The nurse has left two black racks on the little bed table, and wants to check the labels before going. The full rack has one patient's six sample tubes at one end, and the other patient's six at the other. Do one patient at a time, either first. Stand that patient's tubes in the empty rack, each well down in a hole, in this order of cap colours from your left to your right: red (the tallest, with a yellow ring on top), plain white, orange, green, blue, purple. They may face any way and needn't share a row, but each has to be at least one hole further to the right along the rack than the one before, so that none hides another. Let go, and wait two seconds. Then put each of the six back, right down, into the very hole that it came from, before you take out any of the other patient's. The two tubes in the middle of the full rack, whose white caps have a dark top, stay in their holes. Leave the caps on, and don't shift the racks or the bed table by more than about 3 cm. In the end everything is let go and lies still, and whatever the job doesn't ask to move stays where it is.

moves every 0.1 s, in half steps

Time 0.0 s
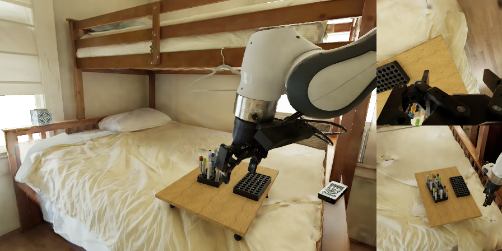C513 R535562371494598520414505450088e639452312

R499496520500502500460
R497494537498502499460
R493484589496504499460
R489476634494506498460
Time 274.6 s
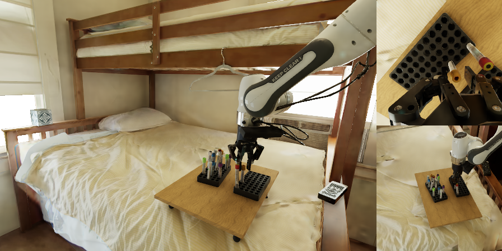C513 R558583434500600500401500485034e624460352

hold
hold
R502498501500500500466
R502498501500500500466
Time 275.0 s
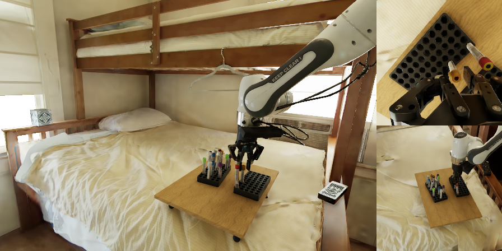C513 R558583434500600500401500485027e624460352

R501498498500500500469
R503496497500500500478
R502482494500500500485
R503466490500500500485
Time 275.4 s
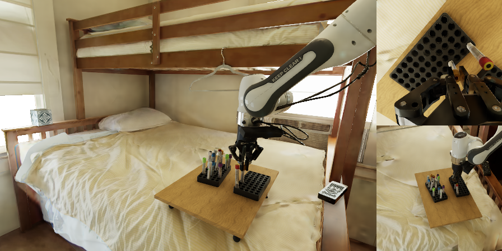C513 R558582434499600500401500485015e625460351

R504418493498500499485
R504374493
R498334493498496499490
R491314492497492500490
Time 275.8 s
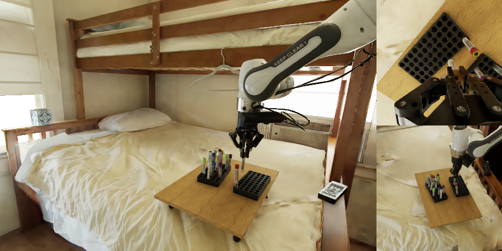C513 R558567436501600502401501486015e626458347

R460342485496486502490
R433380483493480502490
R393466481492480501490
R367536484489480501490
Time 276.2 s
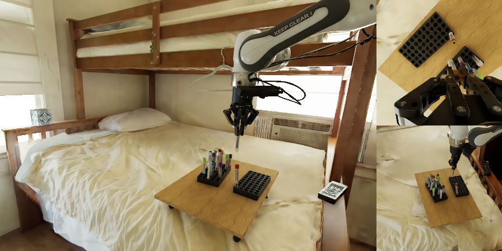C513 R548549435500600504402501479015e626457344

R379602492490484499490
R405640501491490498490
R440638509493494499490
R465620510
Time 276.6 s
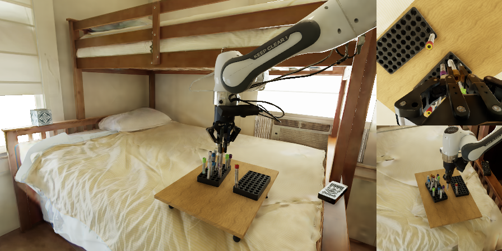C513 R536565433501600501404501473015e619462354

R481580510
R488548505
R492520504
R496504502
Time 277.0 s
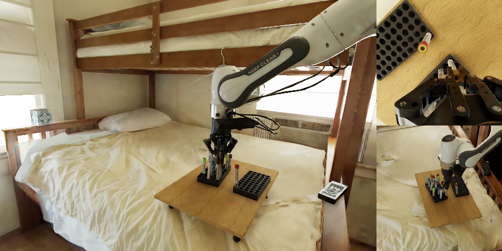C513 R534577434501600500404501473015e616466359

R496496502
R497496500
R497496500
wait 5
R498502496
R497504495
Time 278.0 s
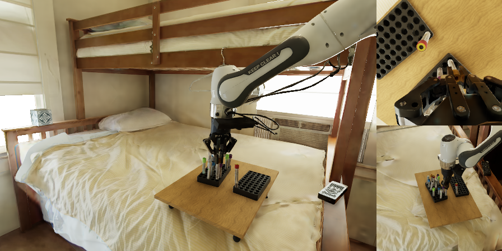C513 R533576434500600500404500472015e616466359

R498508496
R500512497
R500520500
R500526500
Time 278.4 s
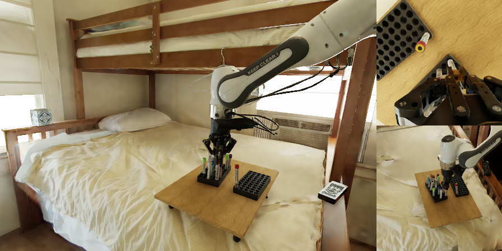C513 R533577434500600500404500472015e616466359

R500530500
R500532500
R503528500
R504522498
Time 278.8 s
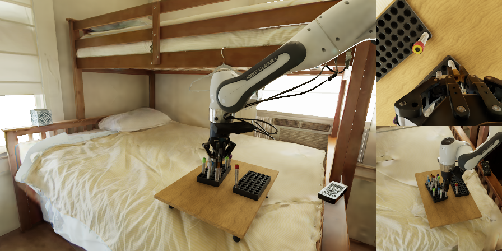C513 R533581434501600499404500472015e615468361

R504516498
R504510498
R504508498
R504506498
R504506498
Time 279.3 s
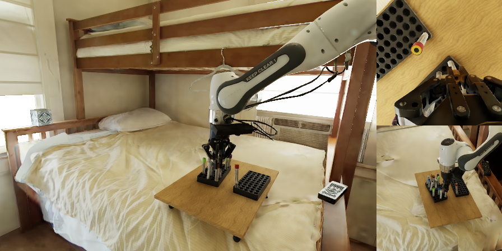C513 R533582434500600499404500472015e615468361

R504506498
R504504498
R504502498
R504500498
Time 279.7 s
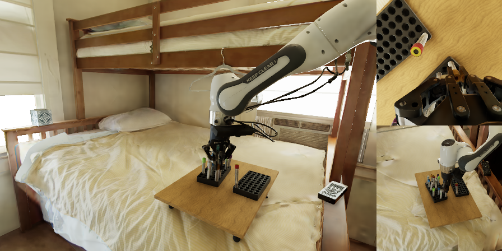C513 R533582434500600499404500472015e615468361

R503498500
R503496500
R503496500
R503496500
R503496500
R503496500
R503496500
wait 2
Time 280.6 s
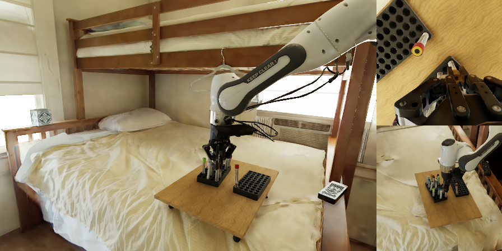C513 R533582434500600500404500473015e615468361

hold
R501500498500500500519
R501500498500500500519
R501500498500500500519
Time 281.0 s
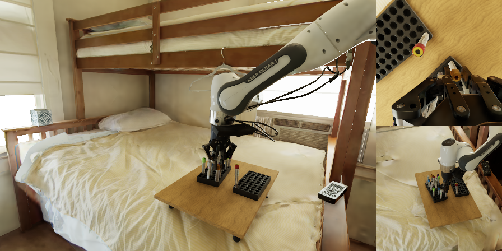C513 R533582434500600500404500473028e615468361

R500500500500500500510
R498484499
R500470497
R504436495500510500500
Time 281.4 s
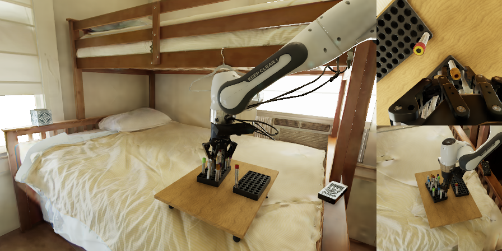C513 R533580434500600501404500473034e615467360

R509408492496520499500
R524408484491550498500
R535416477487576500500
R556460468486598498506
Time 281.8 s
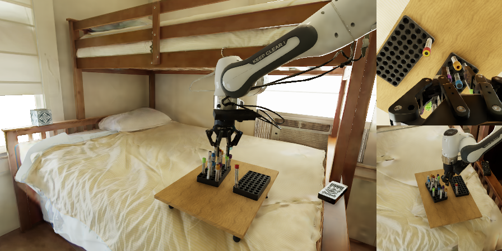C513 R537568433501600499400501499035e619463354

R569500461484610500506
R571528456484604500505
R569538456486596498500
R547530466492568501500
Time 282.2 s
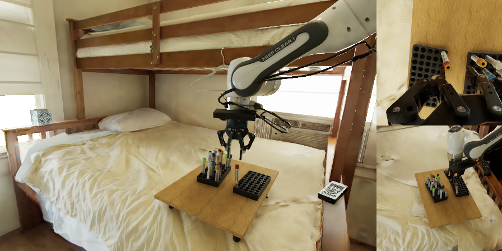C513 R548570428500600492412504548040e622460350

R529520475495542503500
R510508482496522505500
R500502487499512504500
R494498495499506504500
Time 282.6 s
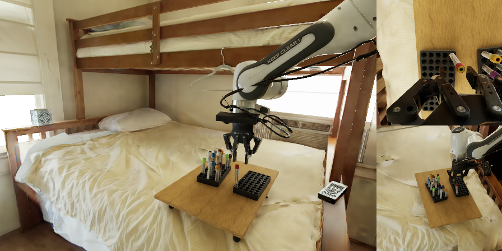C513 R552572426500600491419505558040e624459348

R491498495499504504500
R490498497
R488500498
R490500499
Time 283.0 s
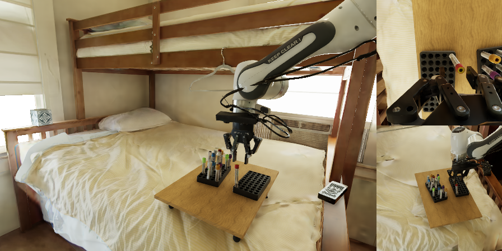C513 R551572426499600491420504559040e624458348

R493500499
R496500499
hold
hold
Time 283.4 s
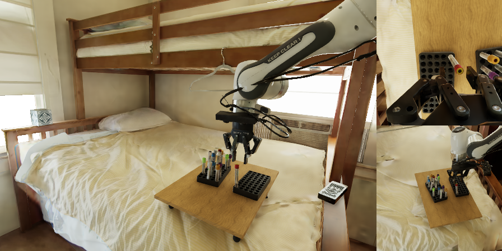C513 R551572425498600491420504560040e624458348

hold
R496504505
R494506508
R494520508
R492532509
R493538505
R497540500
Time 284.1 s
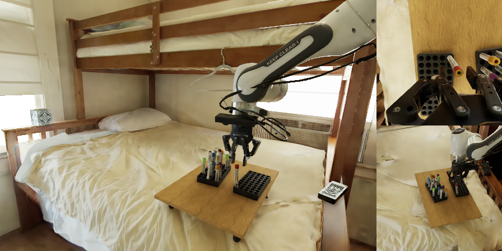C513 R550575426497600491420503560040e623459349

R499530502
R499518502
R497510503
R499506504
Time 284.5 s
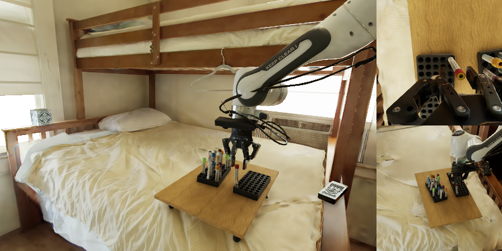C513 R550577425497600491420503560040e623459350

R499506504
R499506504
R499506504
R499506504
R499504504
R499502504
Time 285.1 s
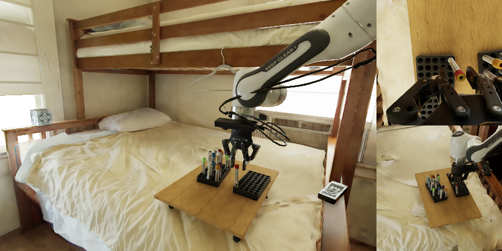C513 R550578425497599490420504560040e623460350

R499498504
R499498504
R499496504
hold
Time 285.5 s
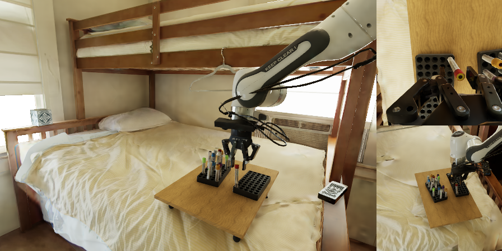C513 R550578426498600491420503559040e622460350

hold
hold
hold
hold
R501500498498500499460
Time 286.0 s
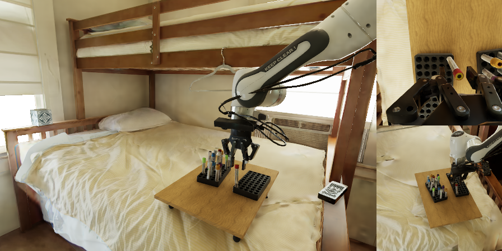C513 R550578426498600491419503559039e622460350

R501500498498500499460
R501498498498500499463
R503498497498500499472
R504498495498500499481
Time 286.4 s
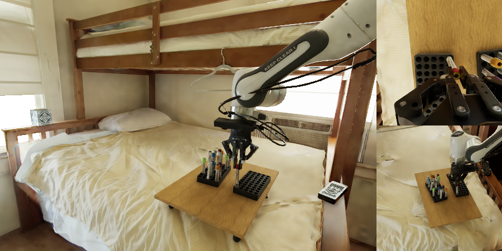C513 R550578426498600491419503559015e622460351

R504498493498500499485
R506484492498500499485
R508470491500500500485
R502426494
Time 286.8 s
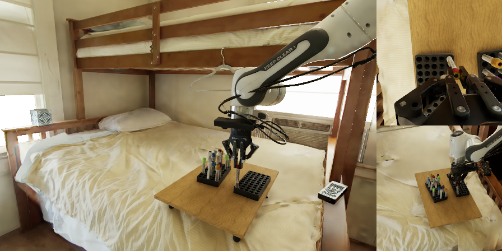C513 R550577426498599490419505559015e623460350

R498384499
R471350512503498500490
R447334526504496501490
R411352543507492501490
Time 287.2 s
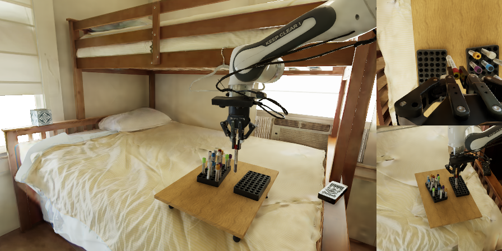C513 R546556428499600492419504558015e623459348

R385378555510488501490
R362424567508486499490
R346462577508486499490
R360530573506486500490
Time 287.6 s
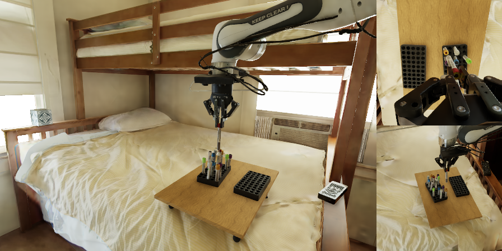C513 R530541436500600499415500553015e617463354

R379582566504488498490
R419624544501492498490
R448640527
R466624516
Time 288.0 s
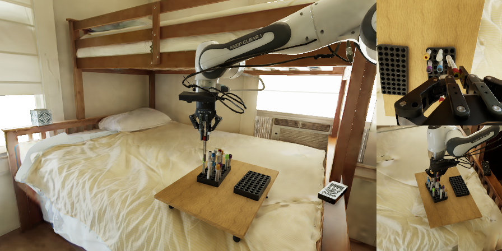C513 R519559442502600498413502550015e607474364

R478602510
R485570503505498504490
R490546499505498504490
R494524498506498502490
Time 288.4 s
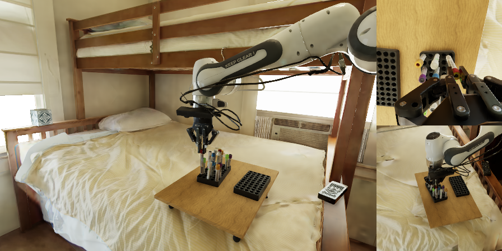C513 R518570443501600497413502549015e605478368

R496510499506498502490
R496504499506498502490
R494502498506498502490
R494502498506498502490
R494504498
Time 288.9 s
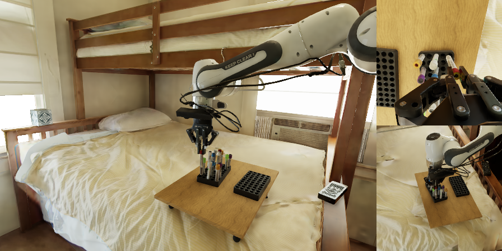C513 R517571444501600498413501549015e605478368

R498502496
R501500496
R504496495
R505494497
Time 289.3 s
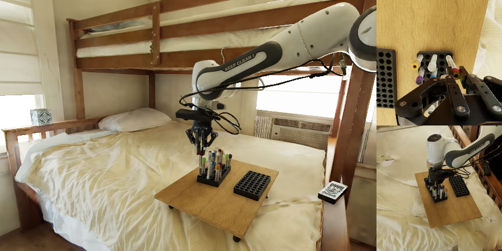C513 R517571443501600500413500549015e605477367

R504496498
hold
hold
hold
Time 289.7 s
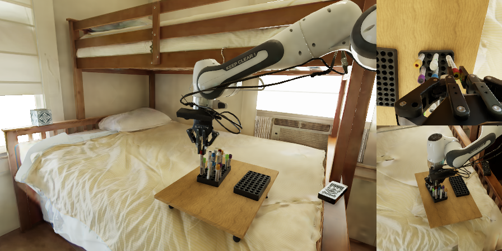C513 R517571443501600501413500549015e605476366

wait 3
R492500501
R487500502
R487500502
R487500502
R489502504
R488504505
R489508507
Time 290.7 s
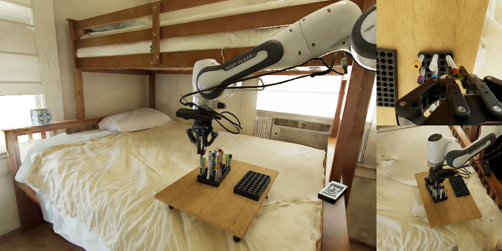C513 R517571443501600501412500548015e605476366

R490514505
R492520506
R492524506
R493528505
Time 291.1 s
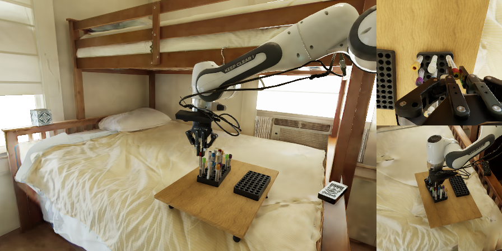C513 R516573443500600500412500548015e605477367

R493530505
R496526505
R499520502
R499514502
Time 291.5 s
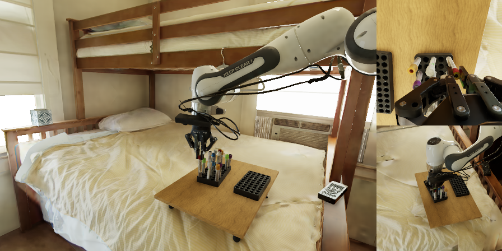C513 R516576443500600500412500548015e604478368

R500508500
R500506500
R500504500
R500504500
R500504500
R500504500
R500504500
hold
R502502501500500500519
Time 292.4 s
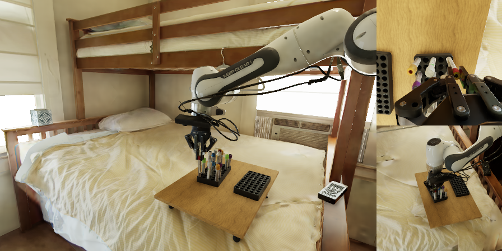C513 R516577443500600500412500548015e604479368

R502500501500500500519
R502500501500500500519
R502498501500500500510
R503480500500492500500
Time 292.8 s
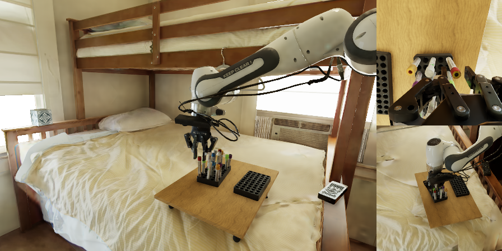C513 R516577443500600500412500548034e604479368

R504462498500482500500
R504412501500462500500
R504366501500444500500
R518340513498428499500
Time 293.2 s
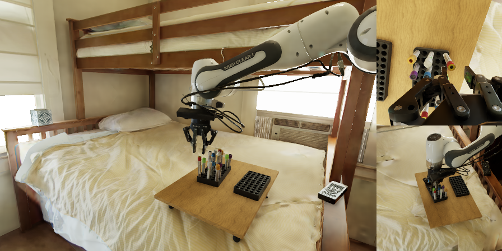C513 R515567444499600501405499532034e605477367

R532336527497418497500
R554376554497416497500
R569418576495416496500
R569460582495430496500
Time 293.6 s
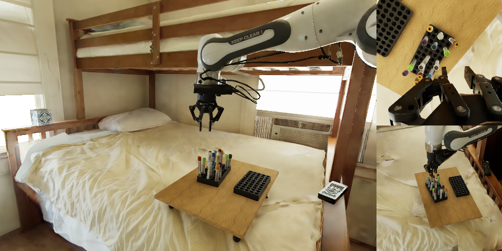C513 R522548452500600502400500493034e608475367

R564484580494442498500
R542496559494462498500
R526498540493476499500
R509496521496486499500
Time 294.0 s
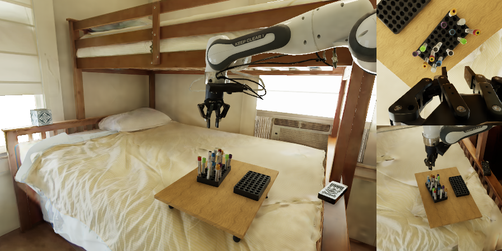C513 R529548462500600502403500476034e610478371

R502492507496492499500
R500492500496494499500
R501490498496494499500
R503492500496494499500
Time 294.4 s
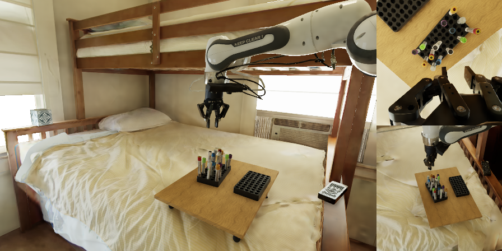C513 R529548462500600502403500475034e610479372

R506492500496494499500
R504494501
R503496503
hold
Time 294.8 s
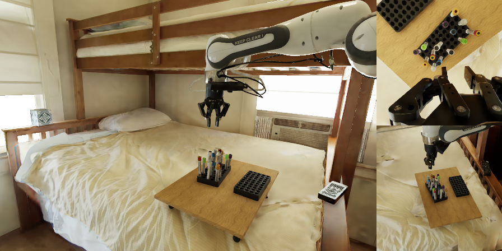C513 R530547462500600500404500473034e610479373

hold
hold
hold
hold
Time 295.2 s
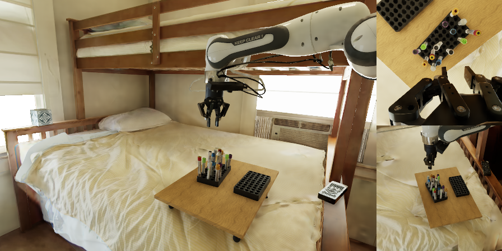C513 R529547462500600500404500472034e609480373

hold
hold
hold
hold
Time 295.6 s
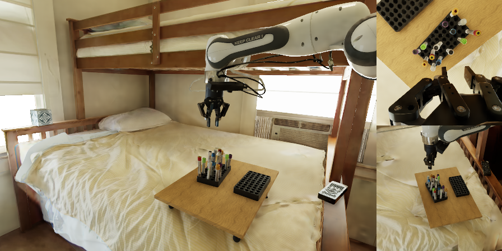C513 R529547462500600500404500472034e609480373

hold
hold
hold
hold
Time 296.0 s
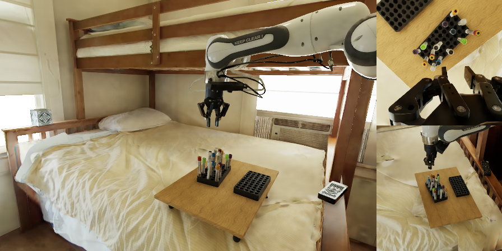C513 R529547462500600500404500472034e609480373

hold
hold
hold
hold
